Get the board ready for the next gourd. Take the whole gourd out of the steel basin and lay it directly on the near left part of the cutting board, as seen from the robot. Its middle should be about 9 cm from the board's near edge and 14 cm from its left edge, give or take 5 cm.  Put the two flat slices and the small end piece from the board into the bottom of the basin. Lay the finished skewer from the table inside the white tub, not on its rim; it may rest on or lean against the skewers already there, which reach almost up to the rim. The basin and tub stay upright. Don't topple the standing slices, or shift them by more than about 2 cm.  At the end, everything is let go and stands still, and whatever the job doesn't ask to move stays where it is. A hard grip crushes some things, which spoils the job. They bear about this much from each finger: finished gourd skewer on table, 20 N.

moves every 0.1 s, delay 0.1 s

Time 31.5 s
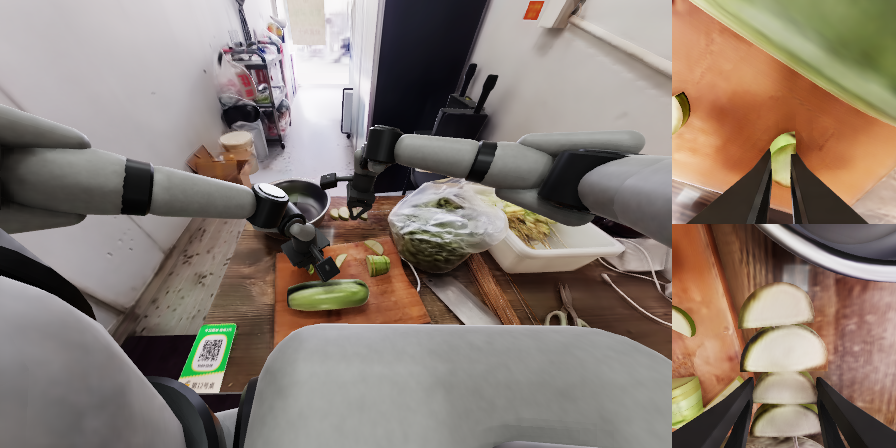C545 R519603364482598500504500600044e586536307 L487620330499600500421499439013e433515282

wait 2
R501488500500503500500 L500487500
R502476500500505500500 L500474500
R503454500500510501500 L497453505498494498500
R508442501500515500500 L495440511496489496500
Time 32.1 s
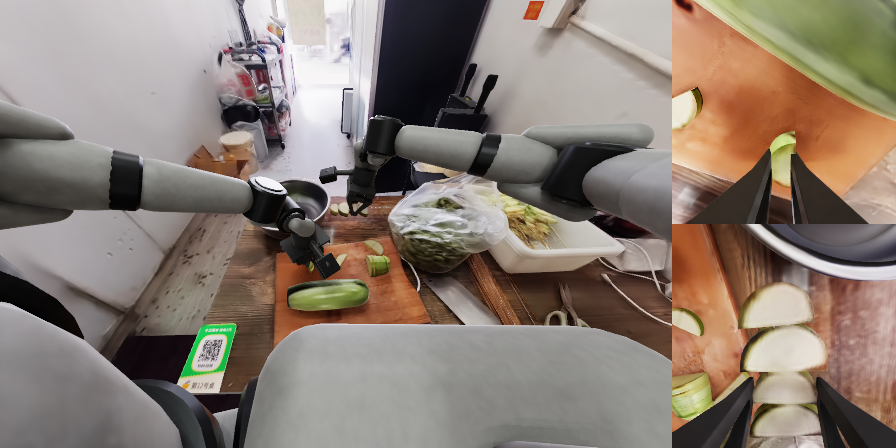C545 R519594363482598501512502599044e587532306 L488611329501600498423500436013e432512279

R523440502501518500500 L486448531497486495500
R534446500501519500500 L480465542495485495500
R553466501500520499500 L474486551494485496500
R562480501500520499500 L478498552494488495500
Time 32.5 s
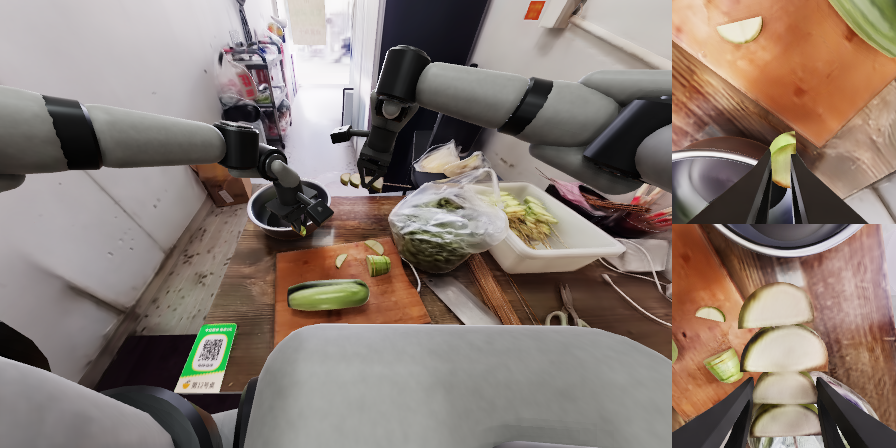C545 R531571364483598508538499593044e592522302 L480594348509599496439502421013e432510279

R569494500499519500500 L480506552494488495500
R569501500499518500500 L480508551494488494500
R571507500499518499500e531494474 L485525542494490495500e511538533
R570506500499517499500e527492473 L489542533495493496500e513543531
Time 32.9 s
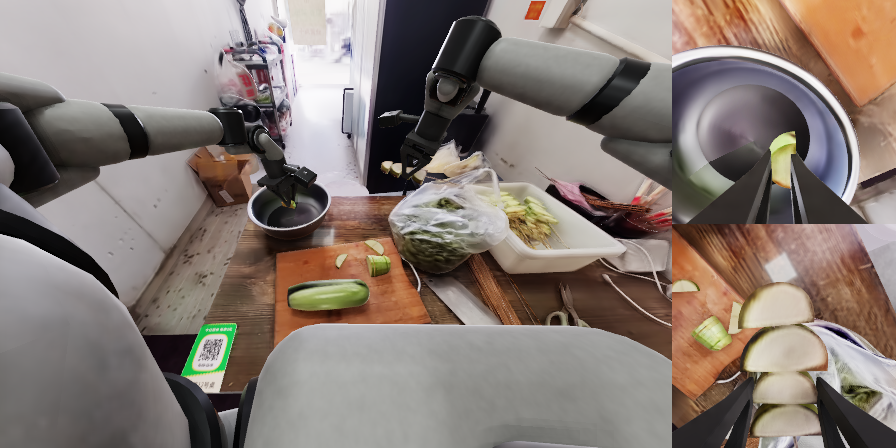C545 R556570363484598510560502580044e604519293 L471596372518598495456503410013e436521290

R571502502500517499500 L496555513495498498500
R572500502501517499500 L501554500496501499500
R571505500500517500500 L504539499
R570506499499517500500 L503527501
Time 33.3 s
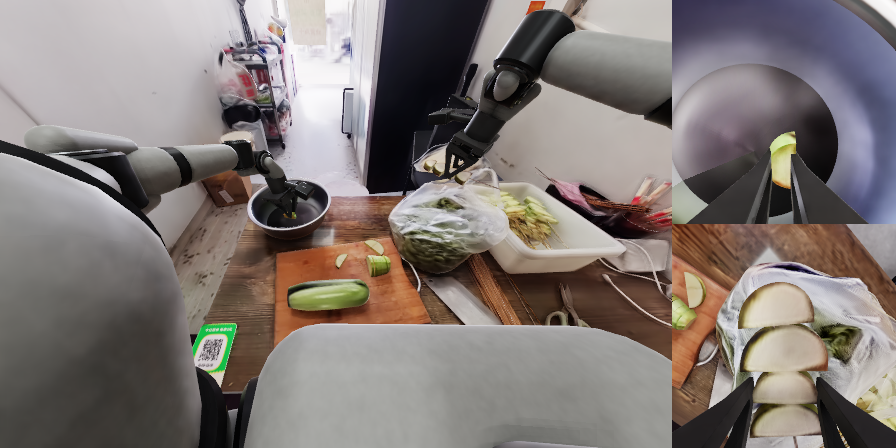C545 R583569363487598514576501565044e612517284 L469617374520597489457498410013e440533298

R570505499499517499500e509490482 L502516501
R569503500500517499500e505489485 L502512501
R569500500501517499500 L501506501
R569498500501516499500
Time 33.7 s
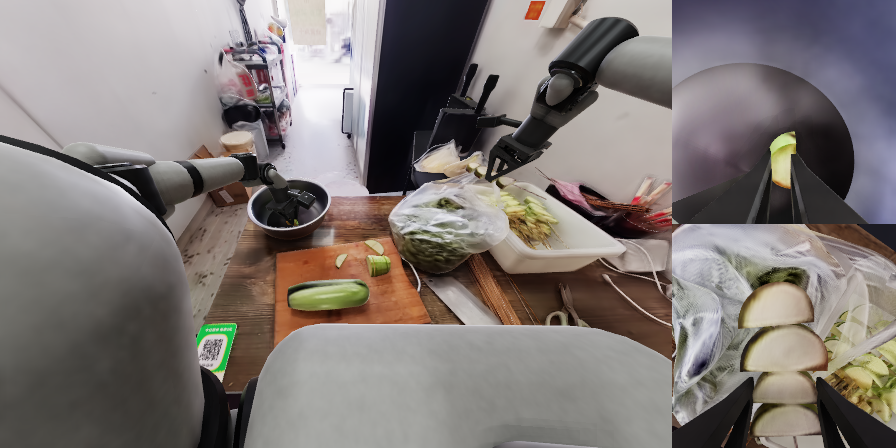C545 R610571363491598515590502544044e615515278 L470623374520597489457499410013e441537299

R567505500500517499500 L500498501501500500516
R566513499499519499500 L500498501501500500516
R549533500499513500500 L500485500500500501510
R531552499499505500500 L500471500
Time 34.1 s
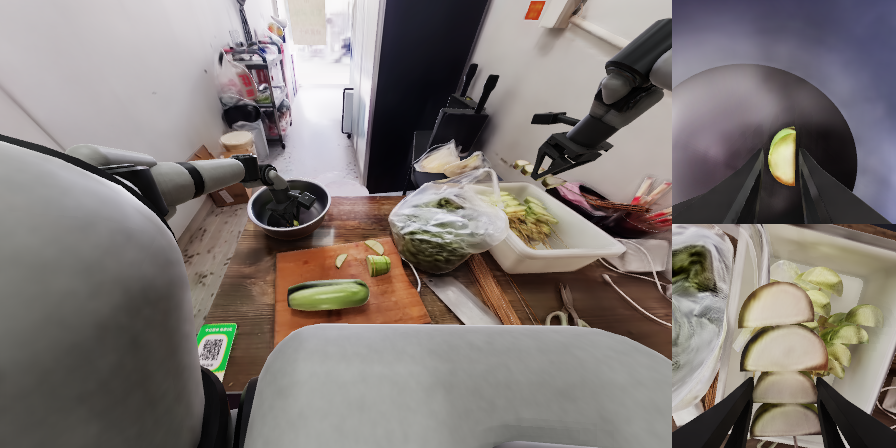C545 R638573363496598519598500520044e616518278 L470622375520598490457500410028e440535299

R513557498 L501449499501501503500
R506551496 L501437497502501505500
R503534499e500511504 L515444483503501506540
R501523500e499506503 L529457470503501506540e489465476
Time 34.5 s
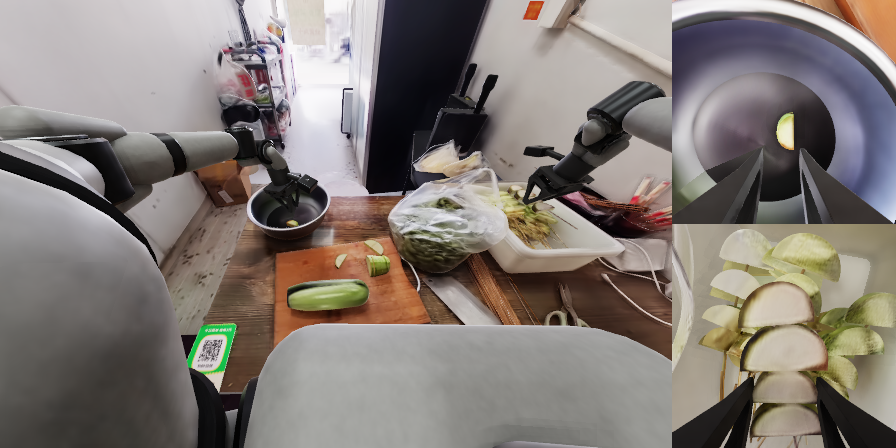C545 R640593363495598517598501521044e618526280 L473600373514599493456500410043e438525294

R503515500 L540480459502501505526e491476480
R500514500 L543495456502500505506
R500511499 L543506454502501505500
R500507500 L543510455503501504500
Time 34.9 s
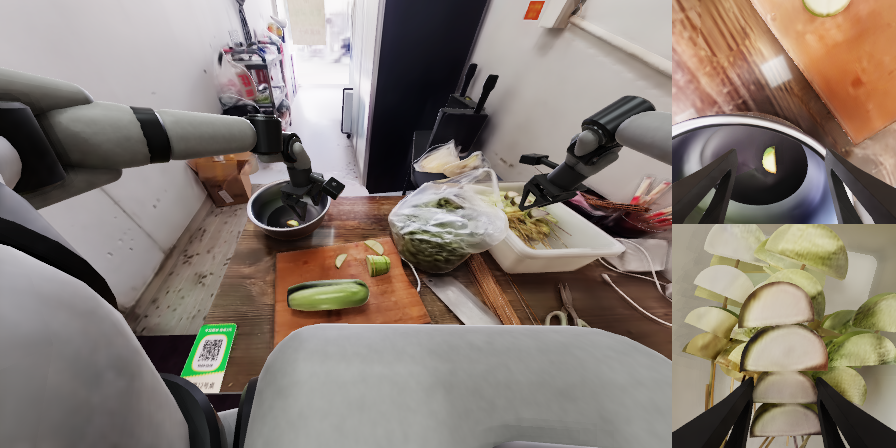C545 R641597362496598517598500520044e618527280 L491598354506600496453499412068e437516289

R500503501 L540513460503501504500
R500502501 L537518462502501504500
R500502501 L529518469501501503500
R500503501 L522515474501501502500
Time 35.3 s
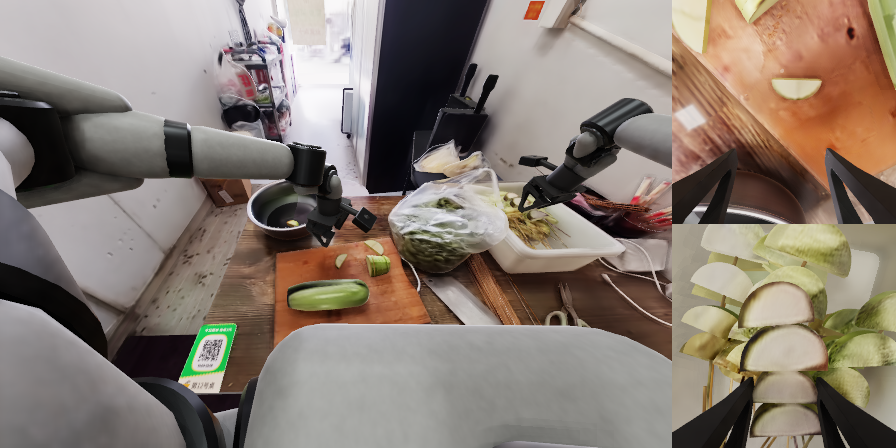C545 R641597362496598517598500520044e618527280 L505605339501600499452499412068e440516291

R500502500 L513509484
R499501500 L508507488500501501500
L503503495
L501501497
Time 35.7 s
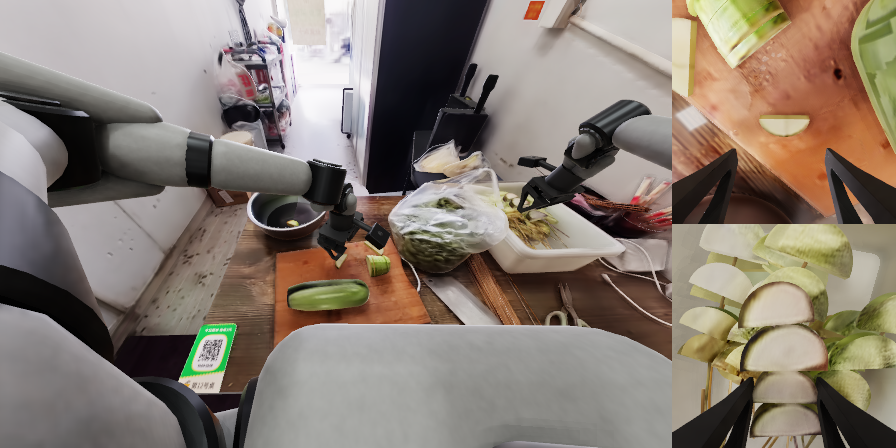C545 R641597362497598517598500520044e618527280 L509607335500600500451500413068e442517293

L499501498
L499501498
L499501498
hold
hold
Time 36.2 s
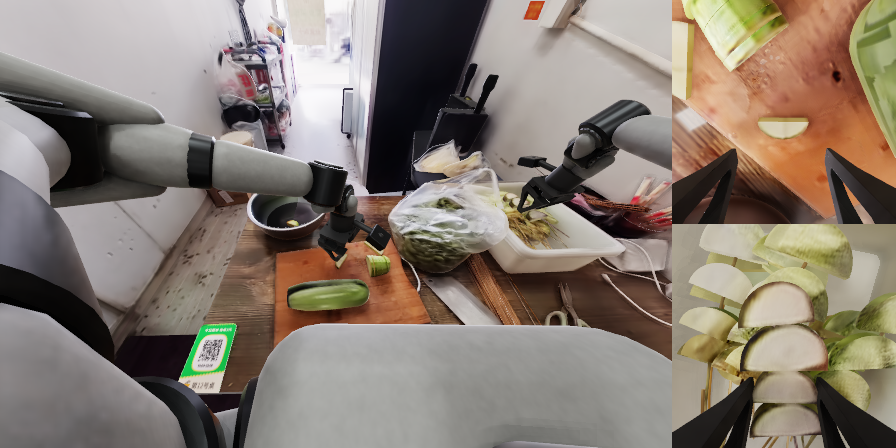C545 R641597362497598517598500520044e618528280 L509608335500600500452500413068e442517294

hold
hold
R500500500500500500521 L501510499
R500500500500500500521 L503521498500500501500
R500500500500500500513 L503526496
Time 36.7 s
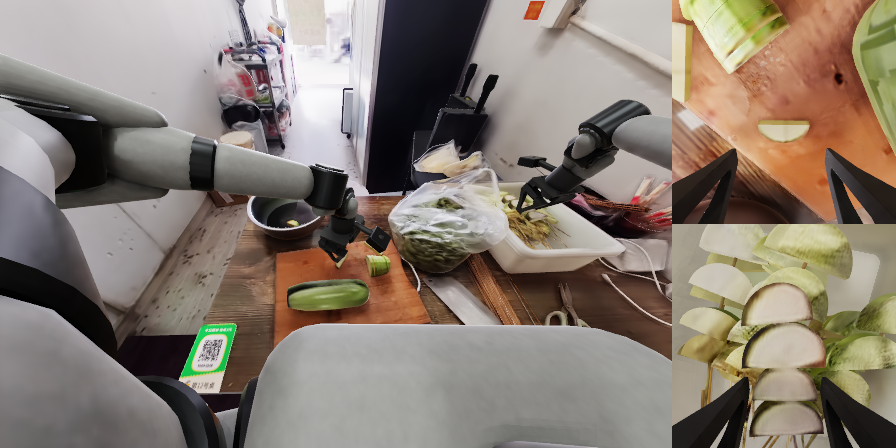C545 R641597362497598517598500520063e618528280 L510612333500600500451500413068e443519295

L501522499
R500489500 L500516501
R500478500 L499512501
R500463501500501501527 L500505502500500500495
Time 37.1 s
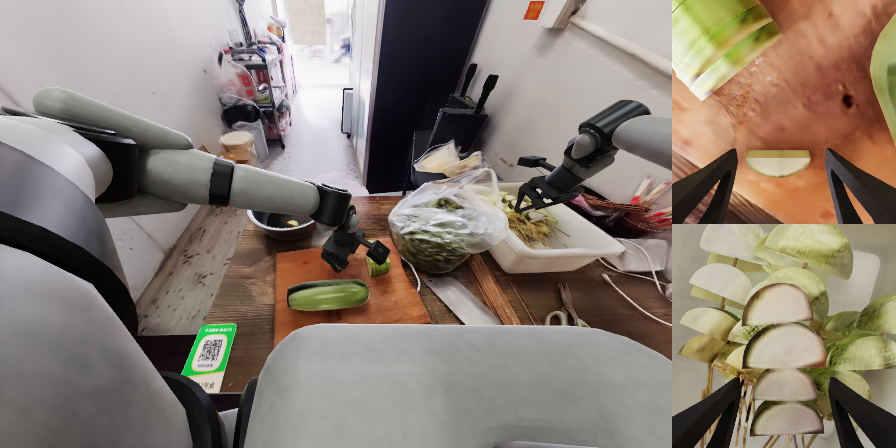C545 R640595362496598517598501520064e618526280 L510619333500600500451500413068e444524297

R503453501500501500527 L499501502500500500495
R502457501501500499515 L500499502500500500494
R501465501 L499499502500500500494
R501477499 L500499502500500500494
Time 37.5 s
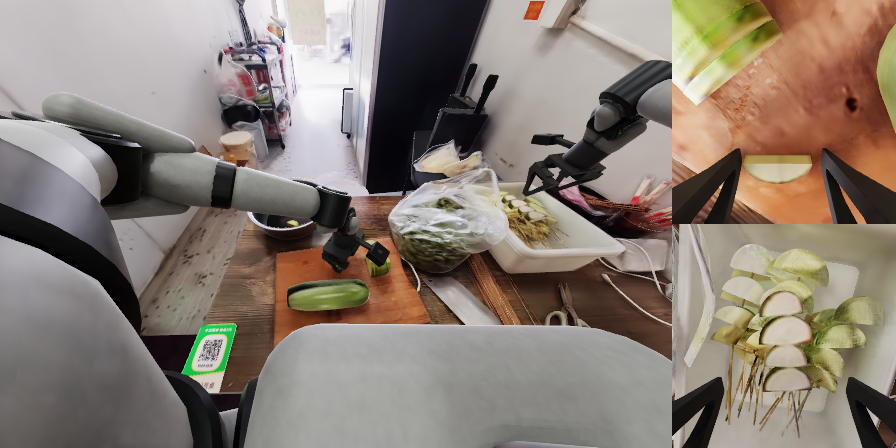C545 R640580363496598518598500521089e616520279 L510620333499600500451500413058e444525297

R501484499 L500499502500500500494
R501491499 L500499501500500500494
R501495498 L500499500500500500494
R501497498 L500499500500500500494
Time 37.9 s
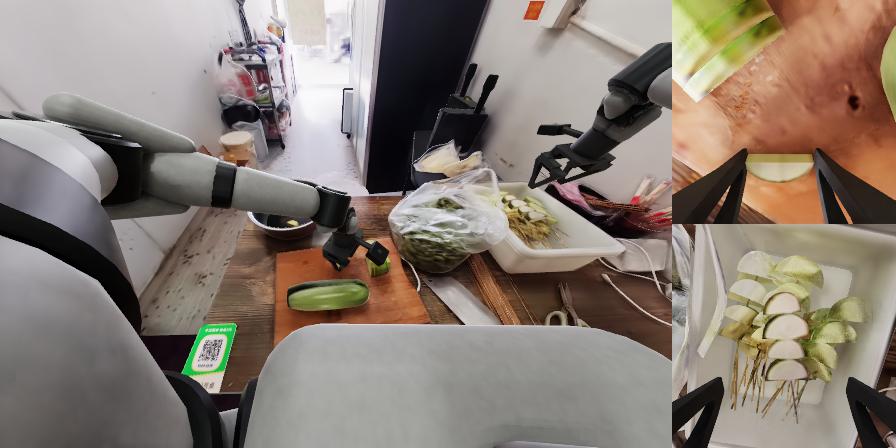C545 R640577363496598518598500521089e616518279 L510620333499600500451500413049e444525298

R501497498 L500499500500500500494
R501497499 L500499500500500500494
R501497498 L500499500500500500495
R501497499 L500499500500500500495
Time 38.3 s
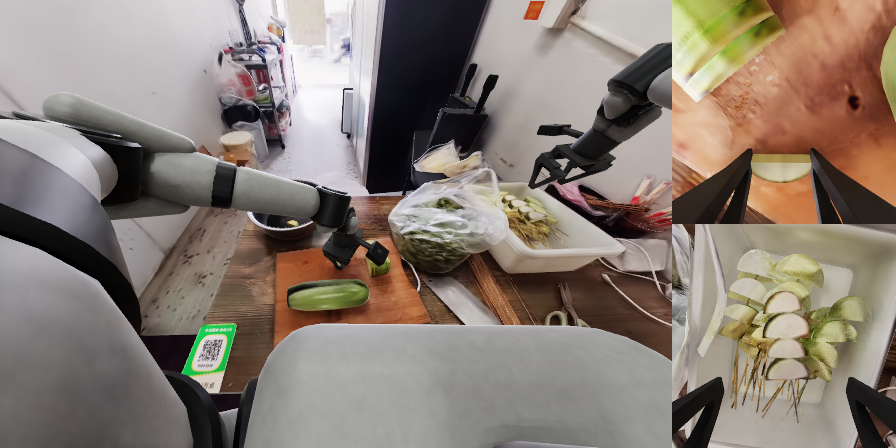C545 R640577363496598518598500520089e616518279 L510620333499600500451500413044e444525298

R501498499
L500499500500500500507
hold
hold
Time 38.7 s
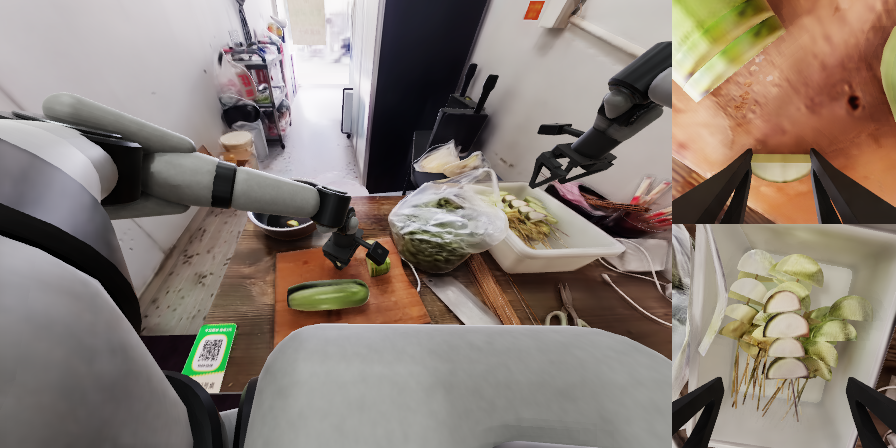C545 R640576363496598518598500520089e616518279 L510620333499600500451500413044e444524297

L500487500
L500474500
L497454503
L493442507500499500500
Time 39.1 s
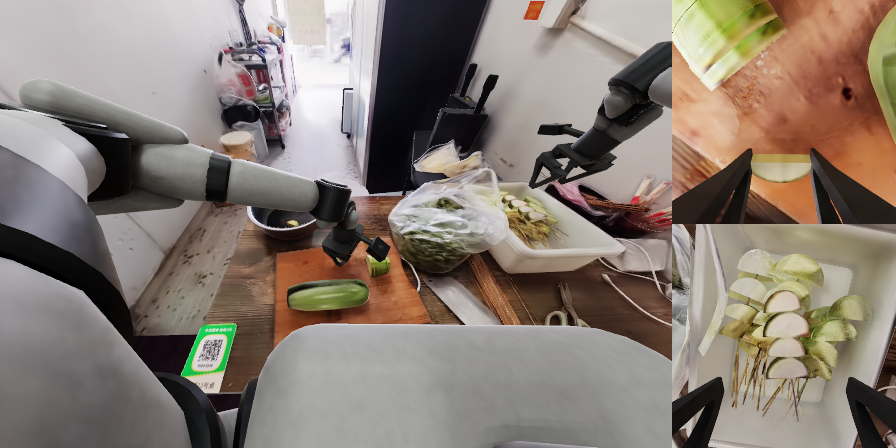C545 R640576363496598518598500520089e616518279 L510611334499600500451500413044e443520295

L478449522
L466463532500498501500
L455483540499496501500
L454494542499497501500
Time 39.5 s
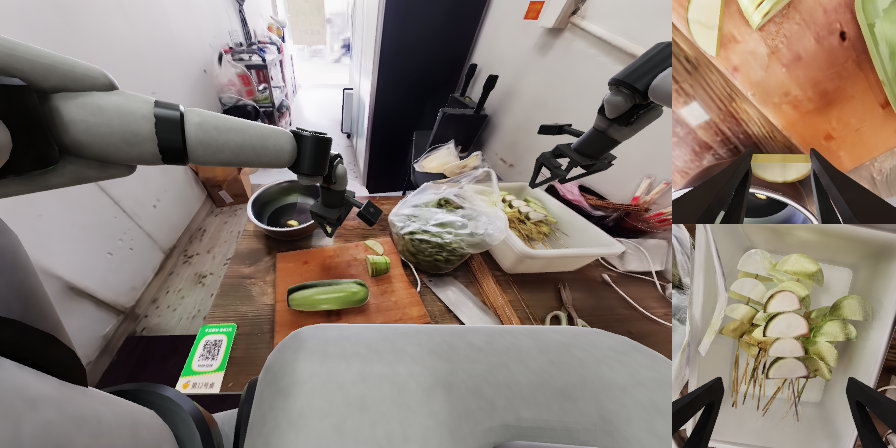C545 R640576363496598518598500520089e616518279 L499595346500600501453501412044e439512289

L454499543
L455502541499498500500
L456502541
L456503541498498500500
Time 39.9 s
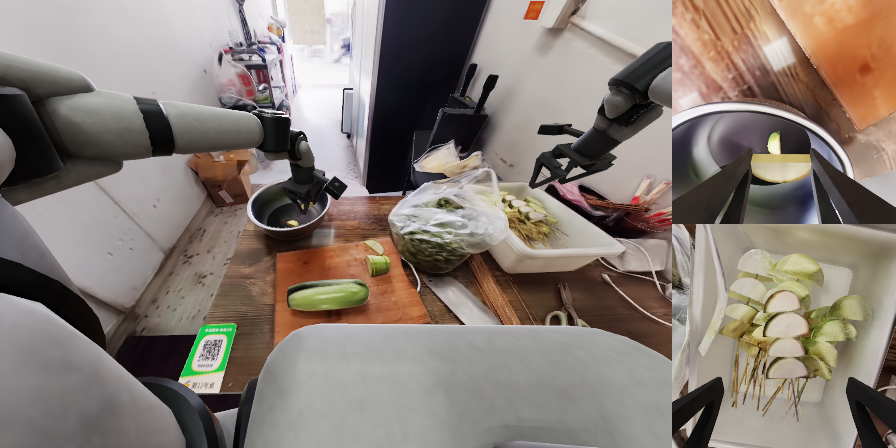C545 R640576363496598518598500520089e616518279 L481594366500600502455502411044e438516291

L458506541
L460510540498499501500
L469530530
L480548521e511537520
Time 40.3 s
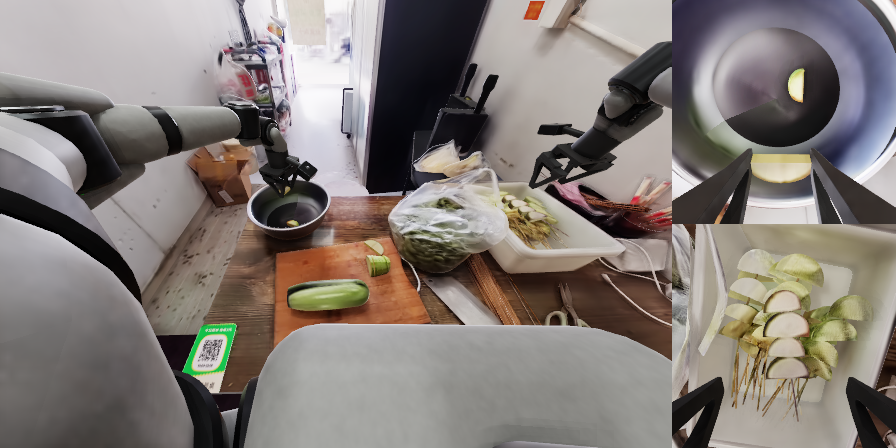C545 R640576363496598518598500520089e616518279 L463597384499600502458501409044e441525297

L494556507e508536515
L502553499
L503539498
L503528499
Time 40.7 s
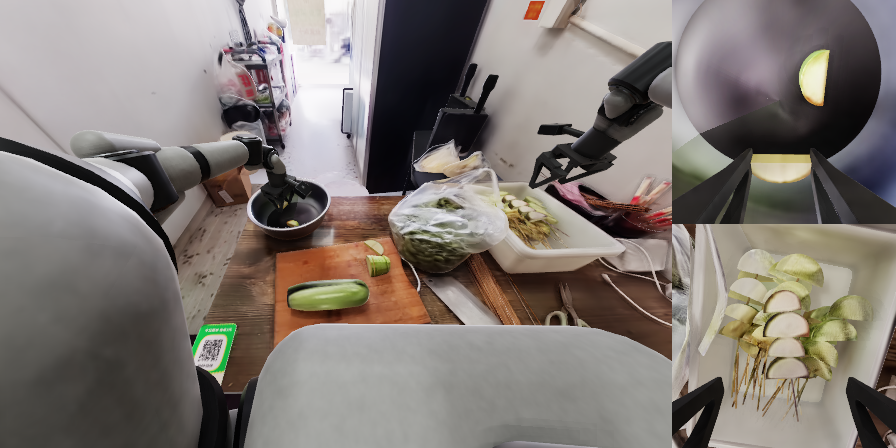C545 R640576363496598518598500520089e616518279 L461618385498600499457498410044e445536302

L502517501
L501511502
L501506501
L501502500
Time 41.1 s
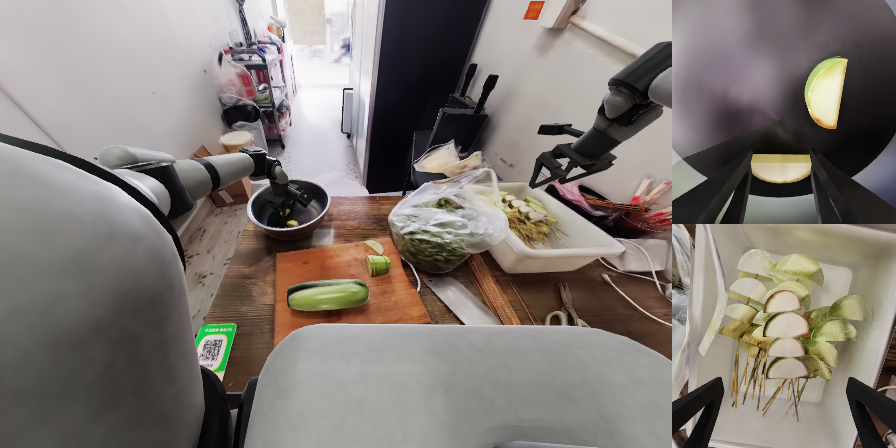C545 R640576363496598518598500520089e616518279 L462623386499600499457499410044e446539303

hold
hold
hold
L501499500501500499516
L500499500501500499516
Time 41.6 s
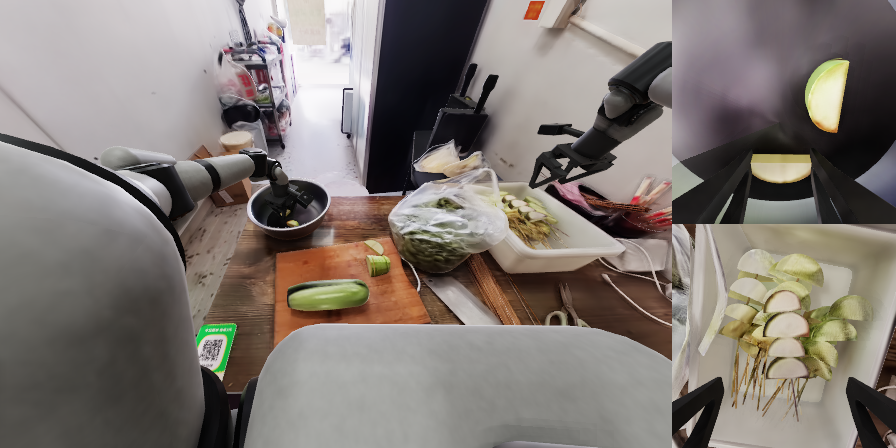C545 R640576363496598518598500520089e616518279 L462623386499600500456500410049e446539303

L500500500500500500510
hold
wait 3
L500486499
L500472499
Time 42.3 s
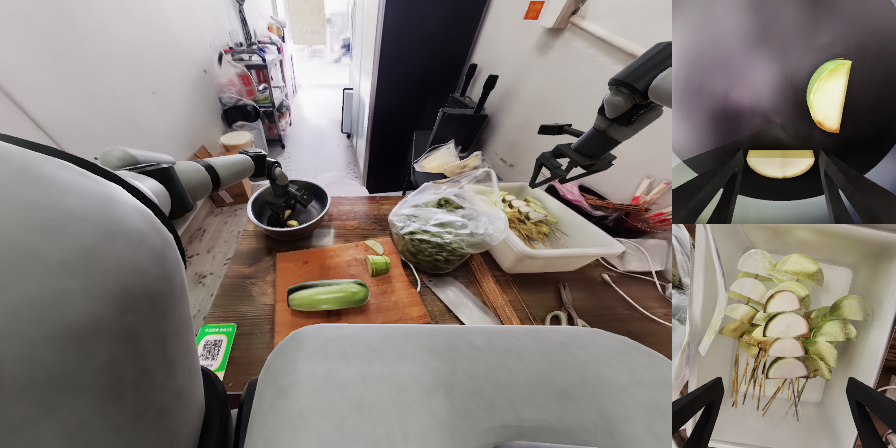C545 R640576363496598518598500520089e616518279 L462623386500600500456500410059e445538303

L499450500499502498500
L498436501498504497500
L515439493498507497490
L533449484498508496490
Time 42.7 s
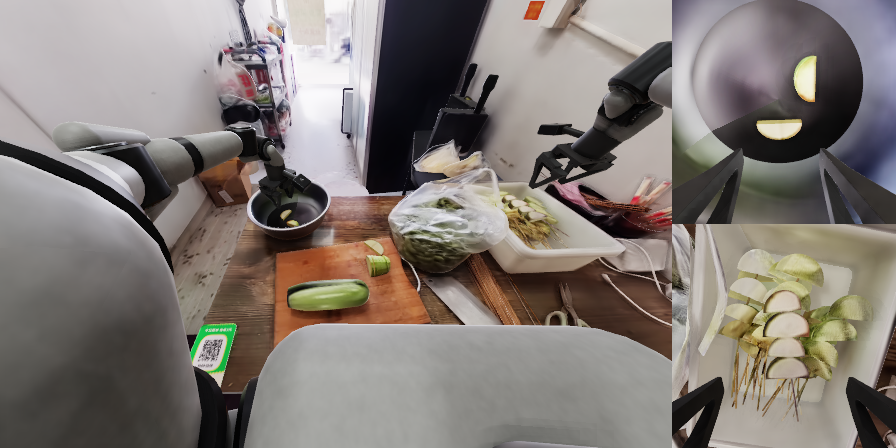C545 R640576363496598518598500520089e616518279 L464602385504600498451500413054e443530300

L548474475497507496495
L551491472497505497500
L553500470497505497500
L555499473498505497500
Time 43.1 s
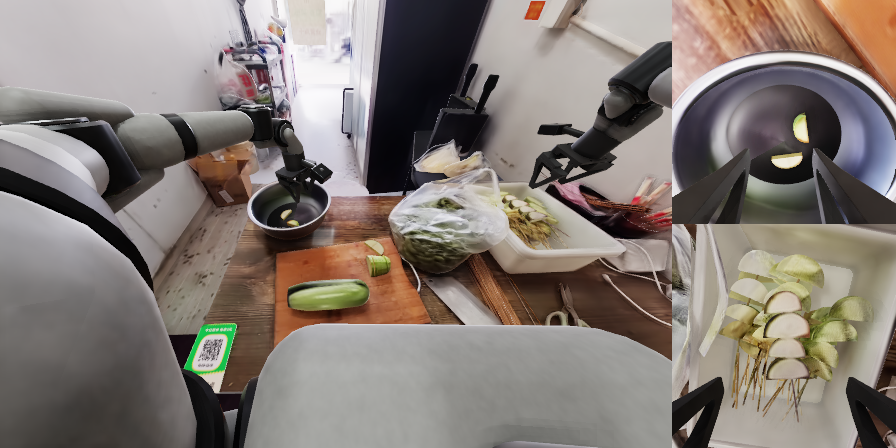C545 R640576363496598518598500520089e616518279 L486597372509599492442498419048e442524298

L556499474499505496500
L559503473499505496500
L558509472498506496500
L557513473498506496500
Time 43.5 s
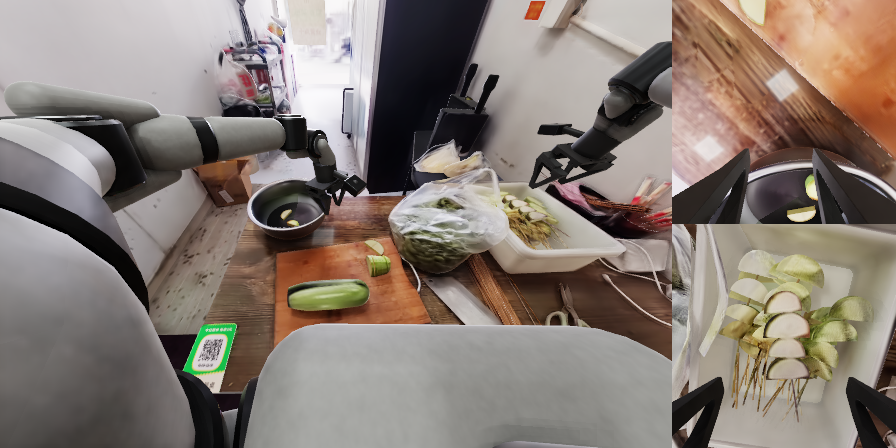C545 R640576363496598518598500520089e616518279 L508599361513599488435499424048e445525300

L552516476498505496500
L547519475497505497500
L537515481498503498500
L530511485499503498500
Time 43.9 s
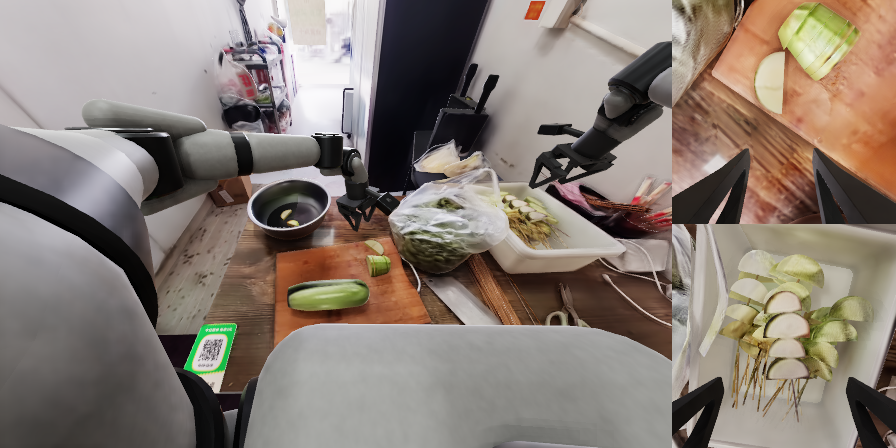C545 R640576363496598518598500520089e616518279 L527605351516597484430500429048e450529304

L518506492
L510504496
L504502499
Le499504500
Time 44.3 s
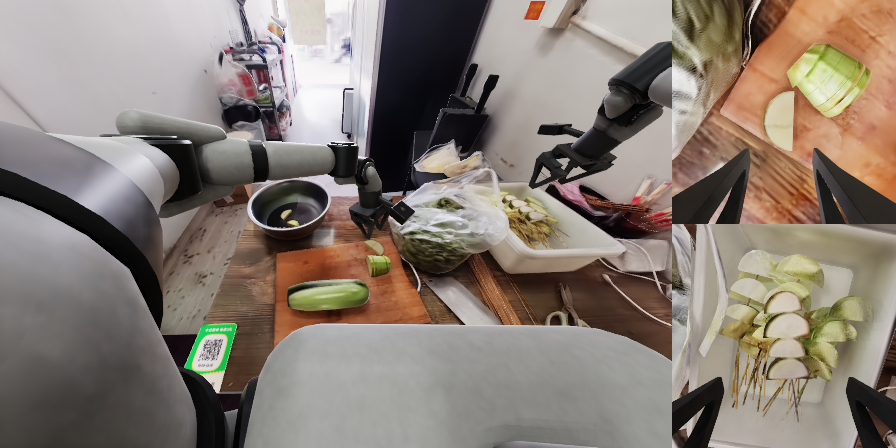C545 R640576363496598518598500520089e616518279 L532607349517597483429501430048e453531305

hold
hold
L499498502
L499498502
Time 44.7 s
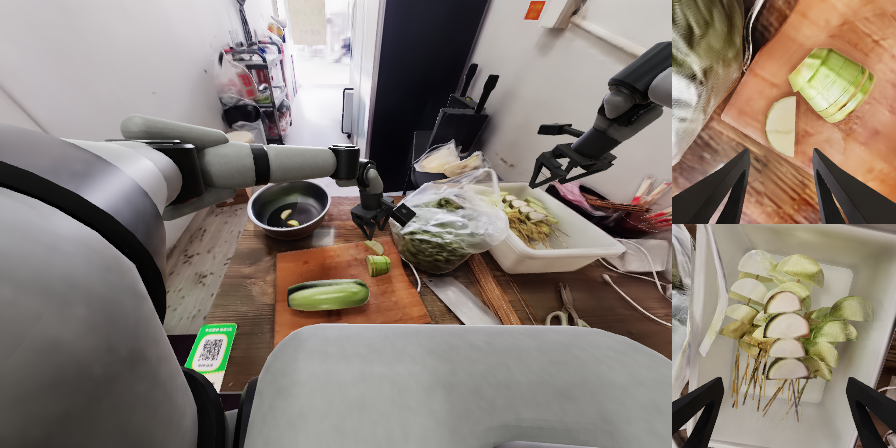C545 R640576363496598518598500520089e616518279 L533608348517597484429501430048e453532306

L499498501
hold
hold
hold
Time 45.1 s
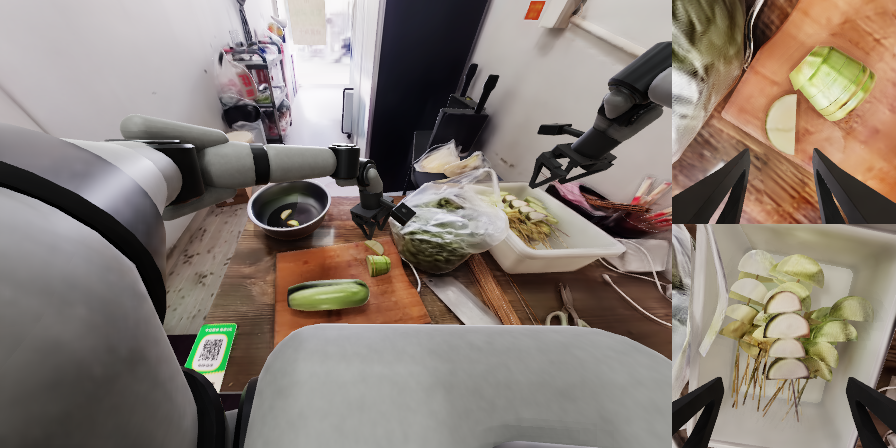C545 R640576363496598518598500520089e616518279 L532608349517597484429501430048e453533306

L502510499499502500500
L504521498499503500500
L506526495498503500500
L507524494
L506517496
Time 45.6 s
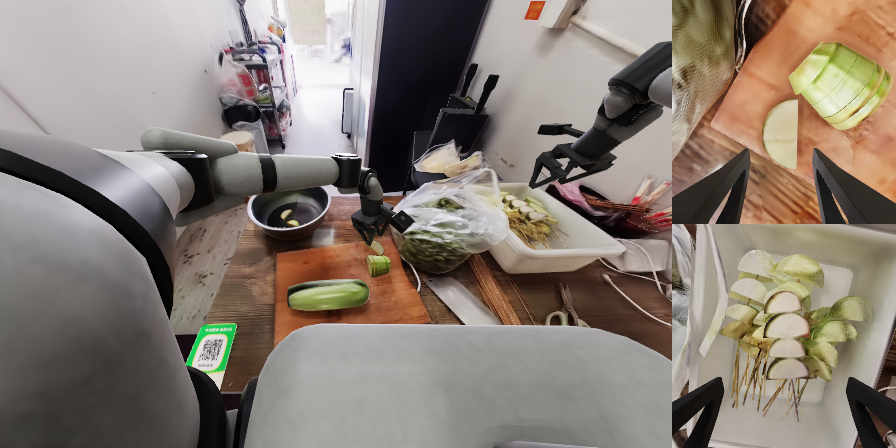C545 R640576363496598518598500520089e616518279 L533615348515597482427498431048e455536307

L504512497
L502507499501500499495
L502503500501500499495
L502501500501500499494
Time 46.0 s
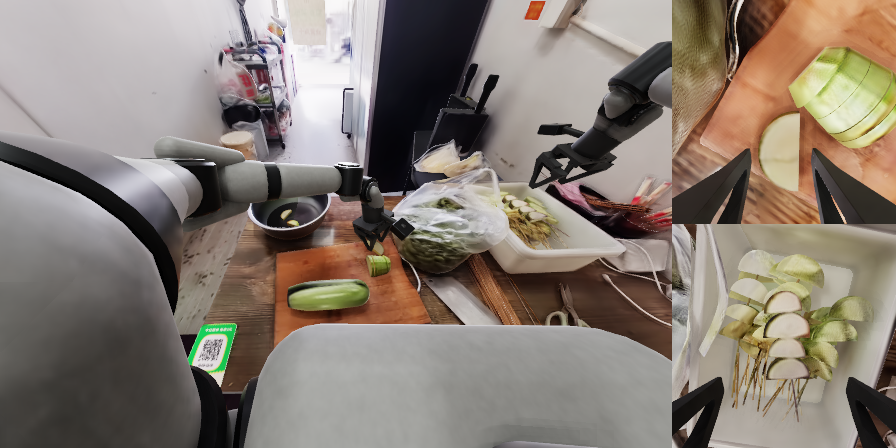C545 R640576363496598518598500520089e616518279 L534618347515597482427499432044e456538307

L502501500501500499494
L501501501500500499494
L501501501500500499494
L501500500500500499494
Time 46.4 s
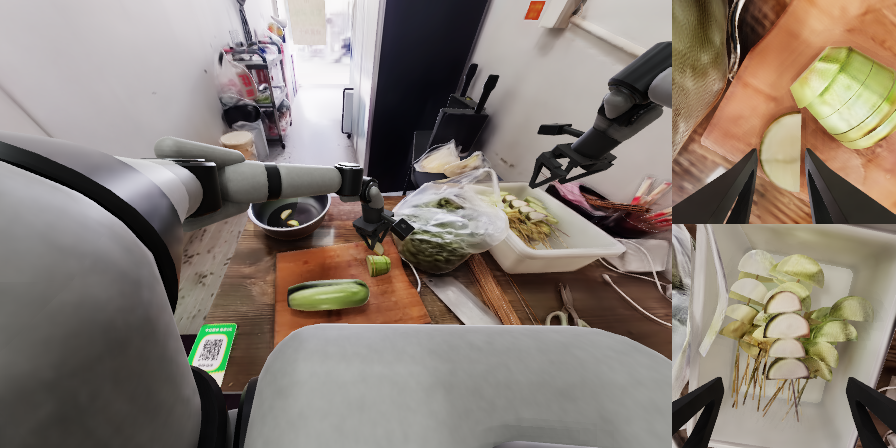C545 R640576363496598518598500520089e616518279 L534619347516597482427499431035e456539307

L501500500500500499494
L501500499500500500494
L500500499500500500494
L500499499500500500494
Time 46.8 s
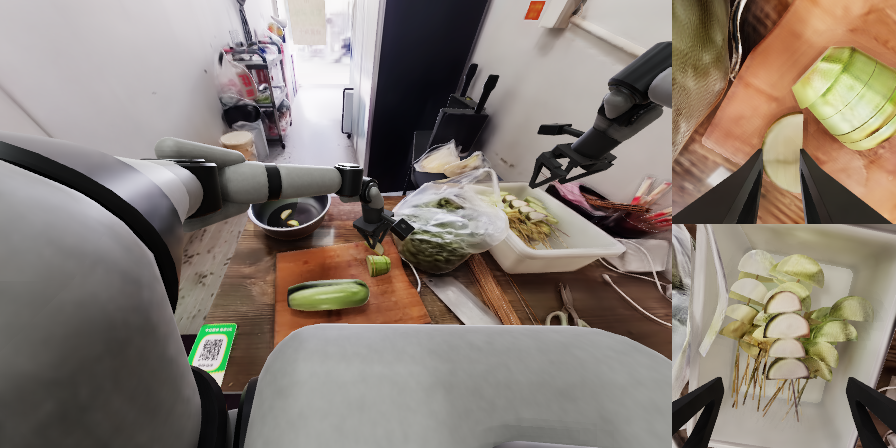C545 R640576363496598518598500520089e616518279 L534619347516597483427500431025e456539307

hold
hold
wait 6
L502488505
L503477509
